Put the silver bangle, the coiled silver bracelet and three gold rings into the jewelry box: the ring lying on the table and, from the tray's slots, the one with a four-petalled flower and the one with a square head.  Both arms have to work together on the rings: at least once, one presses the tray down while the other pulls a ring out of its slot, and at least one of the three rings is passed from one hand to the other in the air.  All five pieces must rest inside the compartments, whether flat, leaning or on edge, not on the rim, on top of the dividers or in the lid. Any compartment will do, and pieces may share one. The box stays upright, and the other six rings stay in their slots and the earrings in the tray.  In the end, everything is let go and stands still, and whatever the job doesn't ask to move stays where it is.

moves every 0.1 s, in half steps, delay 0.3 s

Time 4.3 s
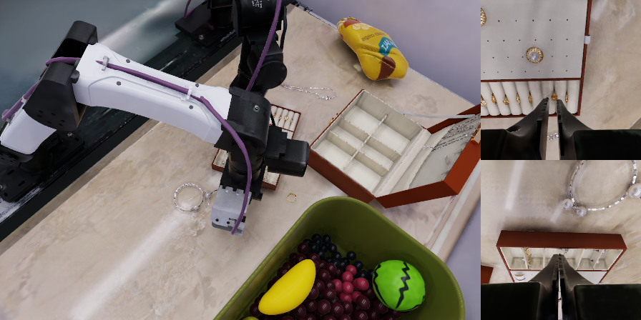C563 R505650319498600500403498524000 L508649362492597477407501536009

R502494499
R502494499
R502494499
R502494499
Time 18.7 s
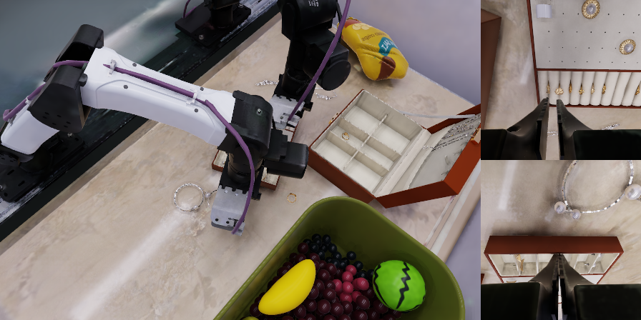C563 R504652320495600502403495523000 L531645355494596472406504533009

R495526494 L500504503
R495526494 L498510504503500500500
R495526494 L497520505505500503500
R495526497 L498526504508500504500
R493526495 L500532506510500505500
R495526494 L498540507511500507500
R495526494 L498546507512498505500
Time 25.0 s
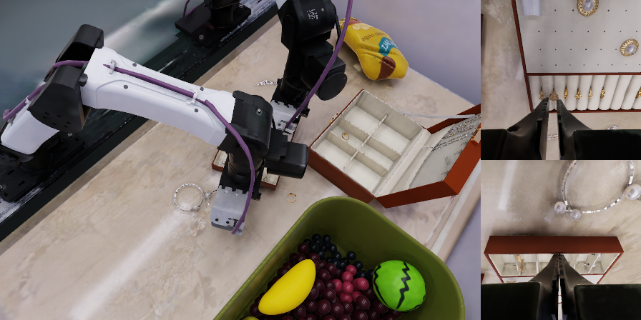C563 R504652320495600502403495523000 L530650356492597478406500534009

R493526495 L496526508507500505500
R495526494 L497522505505500503500
R495526494 L495520507505500503500
R495526494 L495520507505500503500
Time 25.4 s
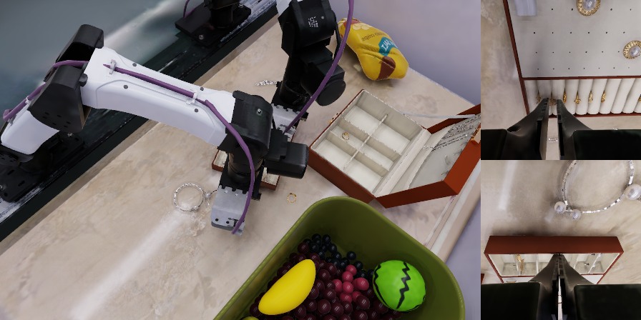C563 R504652320495600502403495523000 L529652357491598480406498534009

R493526495 L497520505505498503500
R493526495 L498520507505498503500
R495526494 L497520505505500503500
R495526494 L497520505
R495526497 L495520507
R493526495 L495520507
R495526494 L497520505
R495526494 L497520505
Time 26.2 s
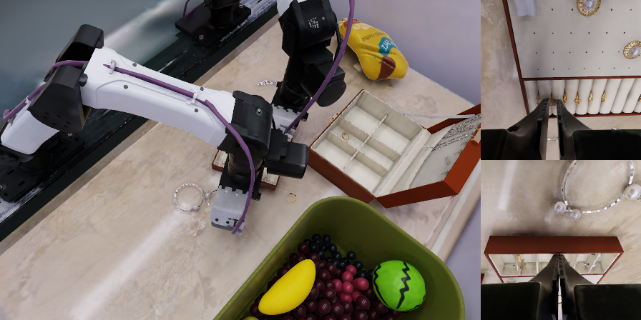C563 R504652320495600502403495523000 L529652357490598480406498534009

R493526495 L497520505
R493526495 L497518505504500502490
R495526494 L497520505504500502490
R495526494 L494520508
R493526495 L495520507
R493526495 L496520508
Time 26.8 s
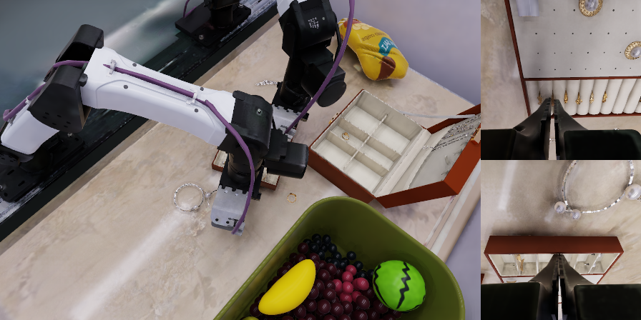C563 R504652320495600502403495523000 L530652357491598480406498534001

R493524495 L496520508
R493524495 L496518508
R493524495 L495520507
R493526495 L496520508
R493524495 L496520508
R493526495 L498510504501500502499
R493524495 L498500501497500500499
R493524495 L498490501496500498499
R493524495 L498480501492500496499
R493526495 L498468501490500495499
R493524495 L498458501488500495499
R493524495 L498448501484500493499
R493526495 L498438501482500491499
R493524495 L498440501484500493499
R493526495 L498448501486500493499
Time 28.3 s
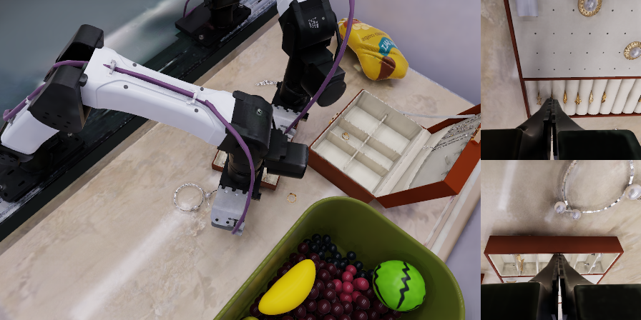C563 R504652320495600502403495523000 L530652357491597480406498534001

R493526495 L500462503490500495499
R493524495 L500472503492500496499
R493526495 L498474504493500498499
R493524495 L498474504492500496499
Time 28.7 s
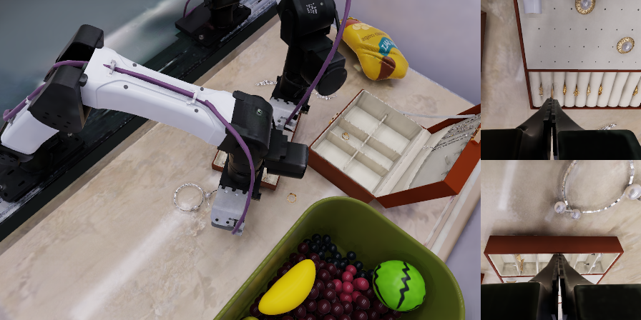C563 R504652320495600502403495523000 L530647356493597476406502533001

R493524495 L498476504495500497499
R493526495 L500482503
R493524495 L500494500
R493526495
R493524495 L498504501
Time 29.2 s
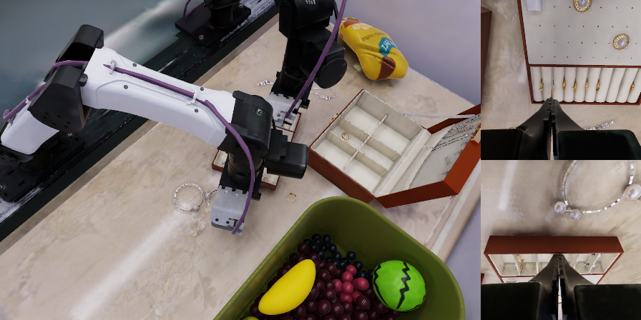C563 R504652320495600502403495523000 L529644356495596472406504533001

R493524495 L498504501
R493524495 L498504501
R493524495 L498504501
R493524495 L500504503
R493524495 L501504502
R493524495 L501504502
R493526495 L498504501
R493526495 L498504501
R496514498497500503500 L517492501497490500499
R499502498497500500500 L538478502494480500499
R500484500496500495500 L572454502487460500499
R502464496496500493500 L603428501482444500499
R508450494492492488500 L630412495475430498499
R517438489487486485500 L640410494472422498499
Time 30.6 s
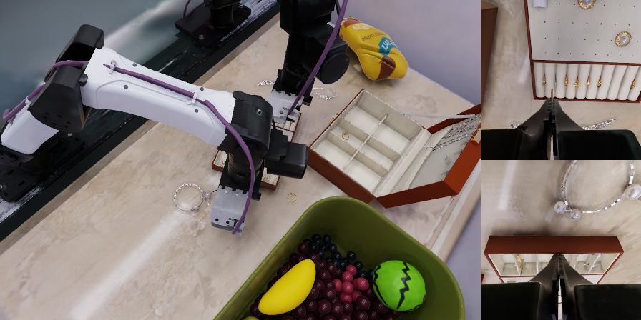C563 R504652320495600502403495523000 L532643358496596472404504528001

R528418484474464475500 L641434496472416498499
R543398479463448469500 L641458499472414501499
R554380480455430462500 L634486497470414499499
R567362480451422455500 L633496492465414496499
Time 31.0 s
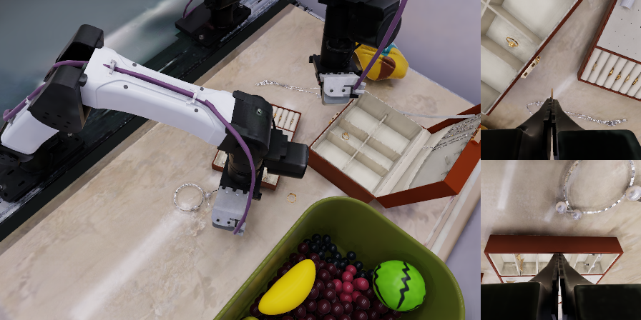C563 R505652319496600499402496519000 L554630359511591461401508491001

R571360476449416452500 L609514483473434496499
R575362471447416450500 L588530477483456499499
R578378468445416447500 L560550475494476502499
R579394470442416447500 L540556476498488504499
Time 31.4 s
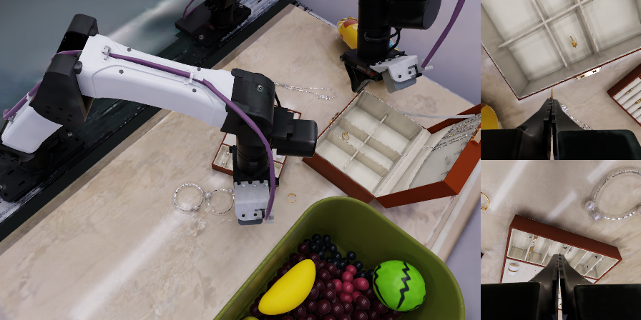C563 R510645317509598483401506485000 L571631362526588460412504452001

R577420474442416447500 L527554480501492504499
R584430476442416444500 L526548481500494503499
R593440476443416439500 L527540480498494501499
R600440478443416436500 L526538481500496500499
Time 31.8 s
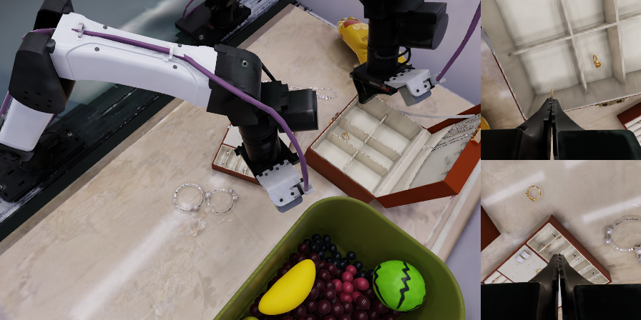C563 R516639314532590473417513445000 L574643361523591466416500445001

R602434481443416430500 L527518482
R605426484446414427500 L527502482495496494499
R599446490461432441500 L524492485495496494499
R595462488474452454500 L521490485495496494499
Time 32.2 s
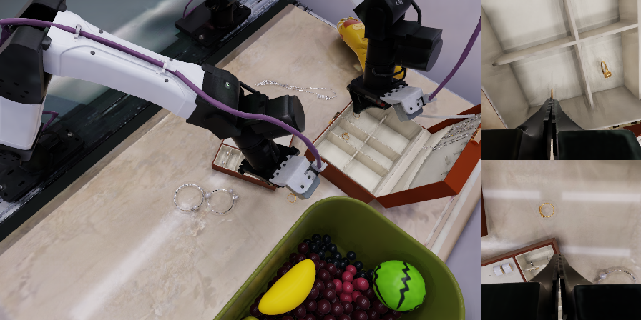C563 R521647311554579472447506415000 L575651361519593469417499445001

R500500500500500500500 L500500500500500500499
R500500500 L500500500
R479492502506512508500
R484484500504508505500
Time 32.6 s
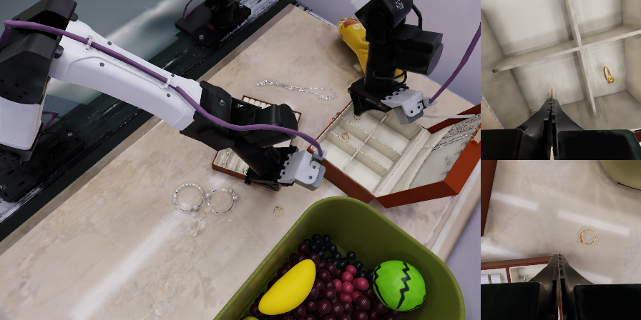C563 R527651311565572477464503407000 L576651360520593469417499444001

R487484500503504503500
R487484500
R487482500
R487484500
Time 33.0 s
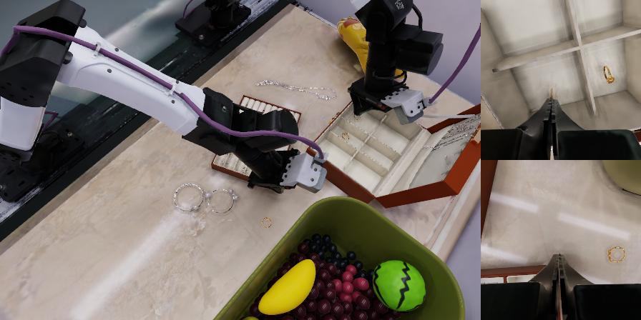C563 R526652311563574476460504408000 L575651361519593469417499444001

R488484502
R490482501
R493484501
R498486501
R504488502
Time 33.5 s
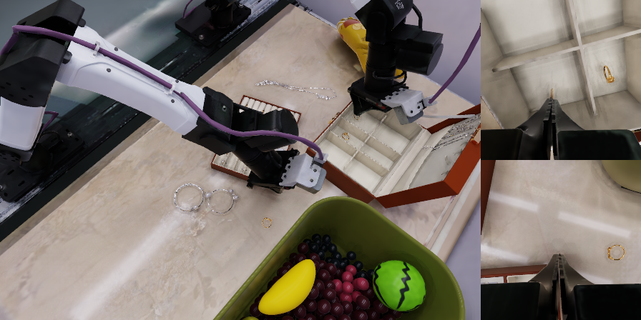C563 R525652311562575475459504409000 L575651361519593469417499444001

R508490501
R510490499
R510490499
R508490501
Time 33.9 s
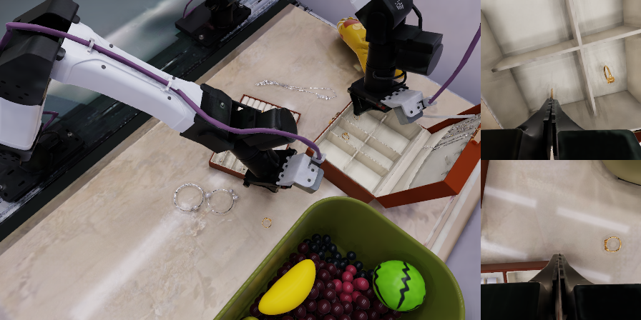C563 R523651311560576475459503409000 L575651361519593469417499444001

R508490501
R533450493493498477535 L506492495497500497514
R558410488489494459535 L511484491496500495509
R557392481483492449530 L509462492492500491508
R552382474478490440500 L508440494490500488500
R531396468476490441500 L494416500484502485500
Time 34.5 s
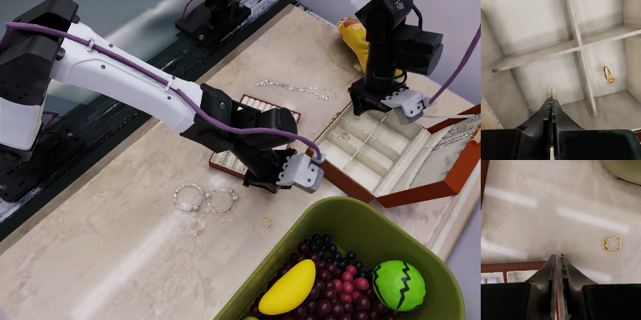C563 R524650311561575475459503409033 L576651360520593469417499444011

R521410463473492444500 L484386500478506480500
R515426459476492447500 L467376504463526479500
R513436460479490447500 L454384502452546478500
R518442453479492447500 L438406501445566481500
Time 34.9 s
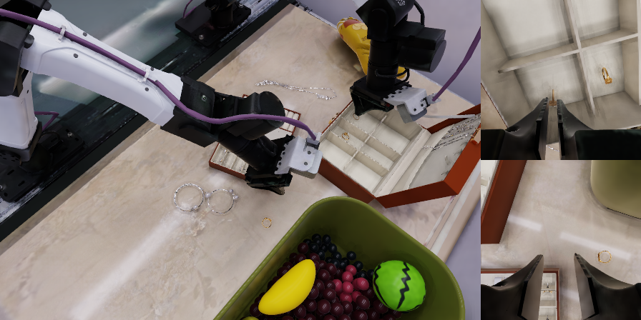C563 R526639309576559473464504407035 L576646360522592467417500444010

R524446448482492447500 L432422500440578482500
R510496447488496468500 L425424492436584481500
R490550448494500490500 L419420488432588479500
R489566465496500501500 L422422485432588479500
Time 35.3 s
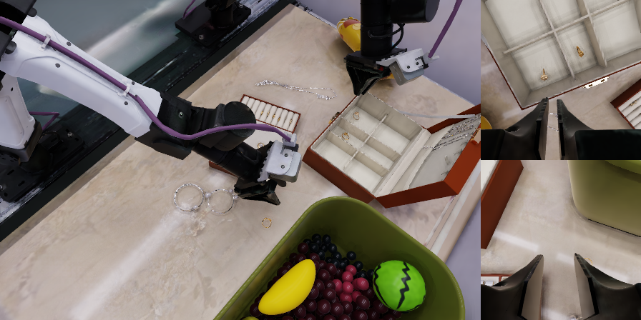C563 R523637302584545470465502406035 L568632363519581444407496463010

R496570480498498504500 L426428484434586478500
R505558493498496504500 L436460486451566489500
R509544498 L440490491470544499500
R511528501497494497500 L449498493483528504500
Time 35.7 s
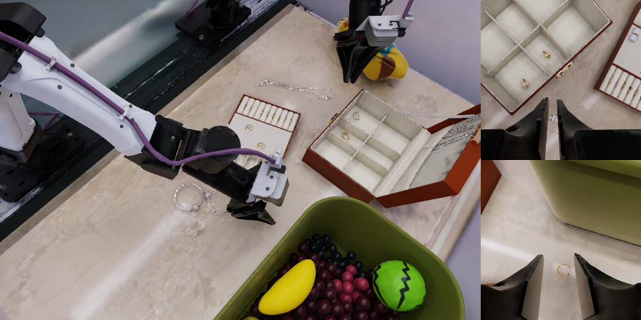C563 R520643294583544467462501407035 L560623364499562421400497499010

R513520500496494495500 L458504497490518506500
R511516501496494495500 L466502500492512506500
R510512499498496494500 L469504500494510505500
R510512499498496494500 L470506502495508507500
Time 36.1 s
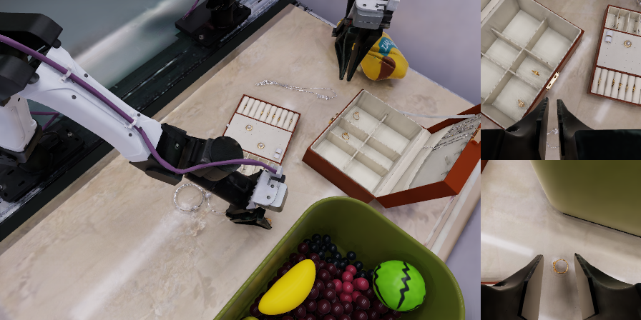C563 R520647294582546467463501407035 L557621362489553416401501514010

R510512499498496494500 L470506502495508507500
R510512499498496494500 L476502502495506504500
R507506499 L486494502496504501500
R506496498 L494488500
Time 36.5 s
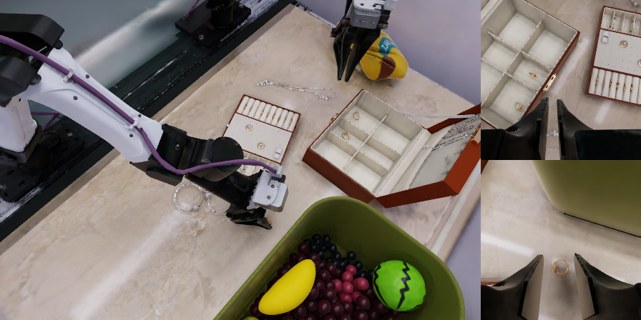C563 R520648294583546468463500407035 L555622363486553416401499516010

R506490498 L499486498
R504490499 L502490499
R500496500 L503496500
hold
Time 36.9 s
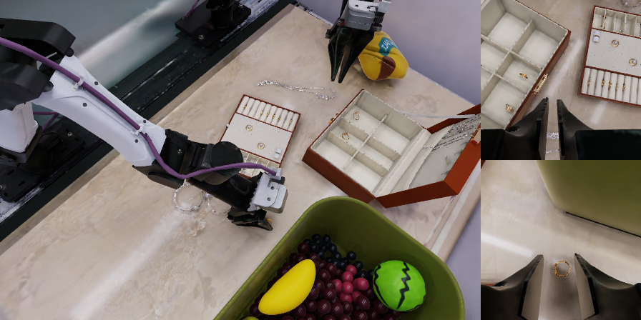C563 R521649294584544469465500406035 L553622363484551415402498518010

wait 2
R497508500501500504500
R494518500502500506500
R492526499501502507500
R490534498502502509500
R490532498502502509500
R492528499502500509500
R492520499502500506500
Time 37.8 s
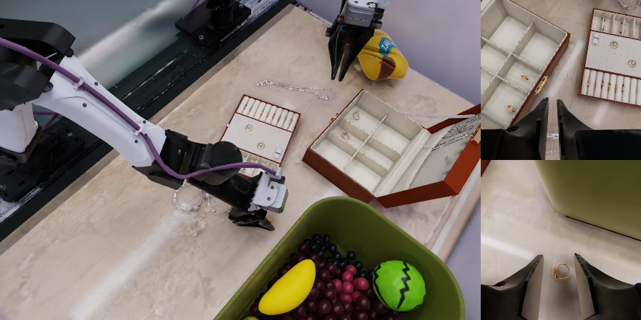C563 R521650294584543469465500406035 L553621363484550415402498518010

R494516500
R493516501
R494514502
R494514502
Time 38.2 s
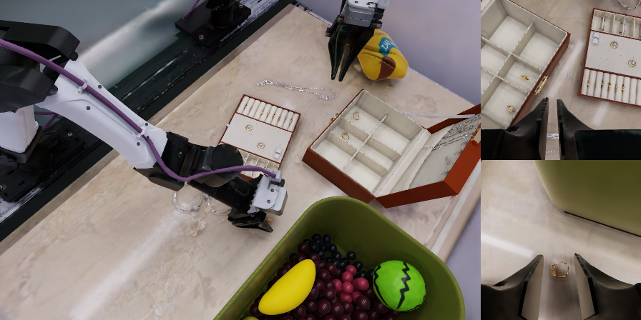C563 R521651294584545468465500407035 L553621363484550415402498518010

R496514501
R496512501
R496508501
hold
hold
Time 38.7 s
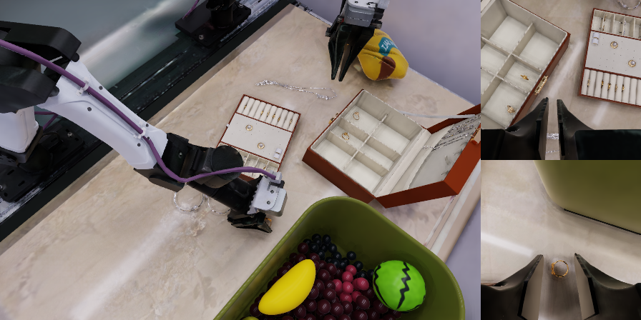C563 R520653294583546469465500406035 L553621363484550415402498518010

hold
R502496499
R502496499
R502496499
R500496500
R501496502
hold
R501496502
R500502503
R498506504500500503500
R498512504
R498516504
R497520503501500504500
R495526504
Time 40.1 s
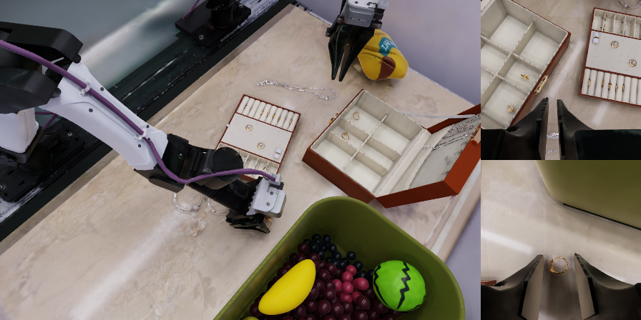C563 R519654294582548469465500406035 L553622363484551415402498518010

R495528504500500506500
R495528504500500506500
R495526504500500506500
R495526504502500506500
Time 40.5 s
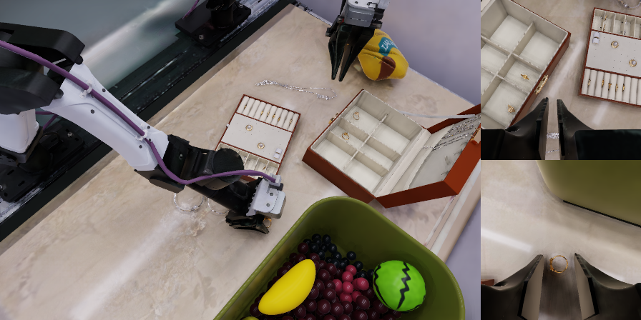C563 R519655294582548469465500406035 L553621363484551415402498518010

R494526505501500507500
R494526505501500507500
R494526505501500507500
R494526502501500507500
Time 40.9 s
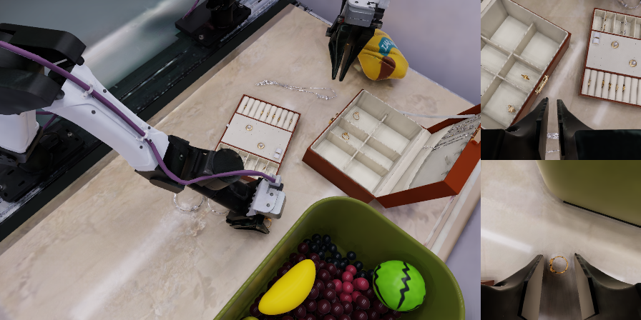C563 R520655294582548469465500406035 L553621363484551415402499518010

R493526501501500507500
R491524502501500507500
R490524503502500509500
R490524503502500509500
R490524503502500509500
R490524503502500509500
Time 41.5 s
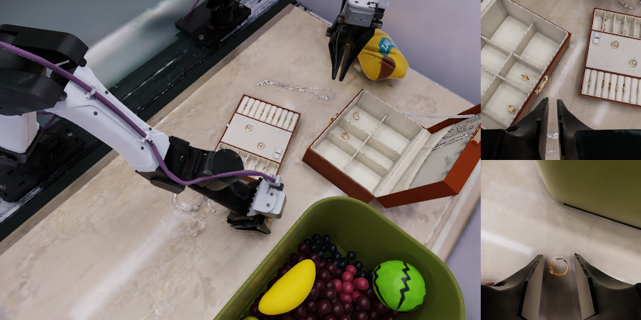C563 R520655294583547469465500406035 L553621363484551415402499518010

R488524502502500509500
R484522506502500509500
R480520507502500509500
R477522507502500512500
R474524509502500512500
